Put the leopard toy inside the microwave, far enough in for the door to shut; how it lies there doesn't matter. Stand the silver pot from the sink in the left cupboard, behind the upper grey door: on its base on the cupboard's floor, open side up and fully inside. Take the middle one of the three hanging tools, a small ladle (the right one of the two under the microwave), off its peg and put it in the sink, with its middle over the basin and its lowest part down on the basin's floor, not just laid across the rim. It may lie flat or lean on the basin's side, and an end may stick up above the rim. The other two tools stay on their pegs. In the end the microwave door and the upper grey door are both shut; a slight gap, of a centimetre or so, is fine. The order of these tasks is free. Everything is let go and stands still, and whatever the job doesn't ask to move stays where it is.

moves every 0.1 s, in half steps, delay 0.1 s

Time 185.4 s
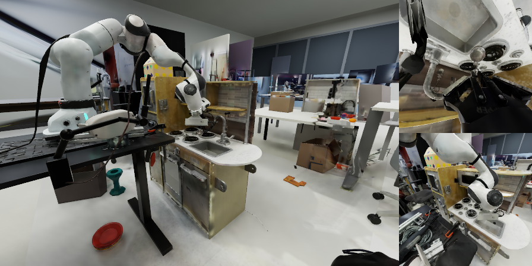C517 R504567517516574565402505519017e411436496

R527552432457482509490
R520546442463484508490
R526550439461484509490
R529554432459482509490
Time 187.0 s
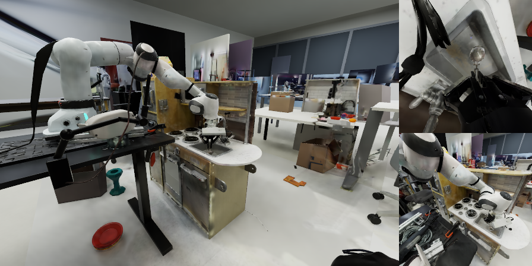C517 R516600497499597523400502491017e419469496

R508546488
R510532490
R508528488
R504528489
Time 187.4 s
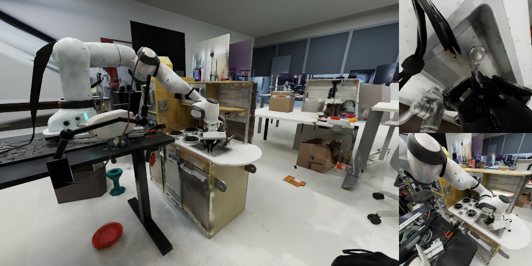C517 R517606497499598521401501489017e421474493

R502530489
R500530488e521506470
R500530488e523504470
R500522488
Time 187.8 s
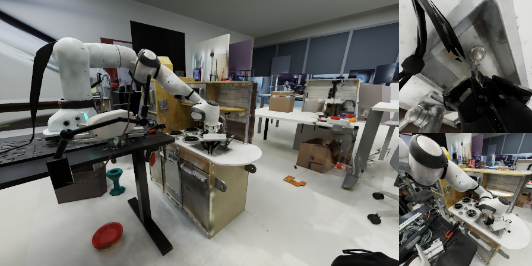C517 R517609497499598520401501489017e422476491

R502512489
R502506489
R498506490
R498506490
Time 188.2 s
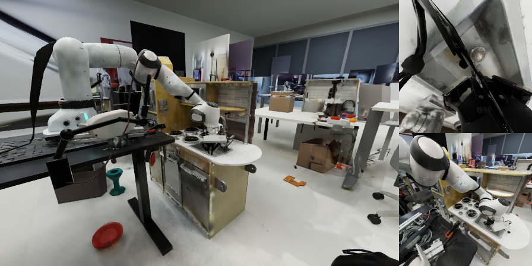C517 R517611497499598521401501489017e423477489

R496506490
R497504492
R497500494
R497498496
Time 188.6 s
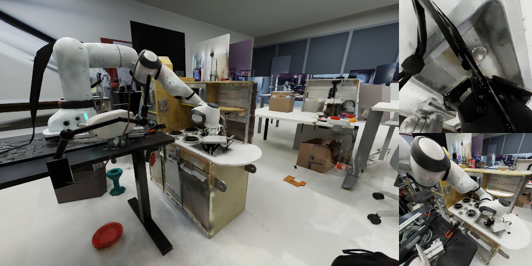C517 R517612496498598520401500490017e424477488

R498494500
R498494502
R498494502
R498496502
